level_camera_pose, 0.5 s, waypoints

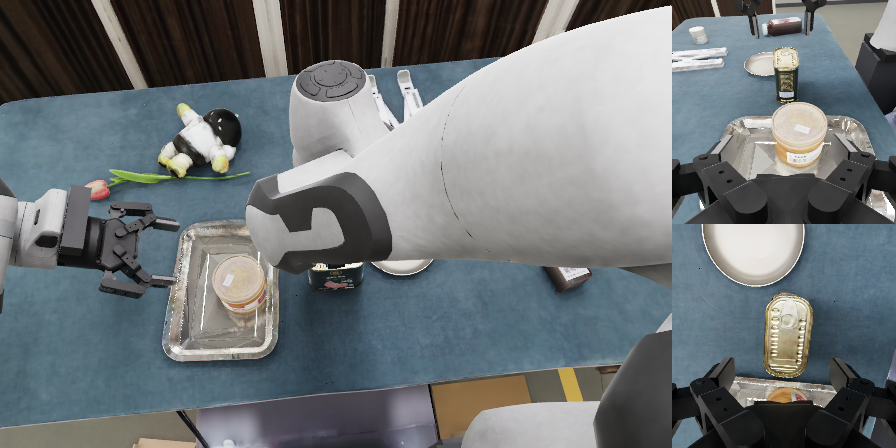R -17 679 357, -3 100 0, 16 0 -99, 85. L -258 690 335, 85 52 10, 10 4 -99, 85. Camera 824, -1 87 49, 100 1 0
R496670339497600500516500401085 L435673334585552510510504401085

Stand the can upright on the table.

R499671340500600500515500401085 L432675329587550507508500400085
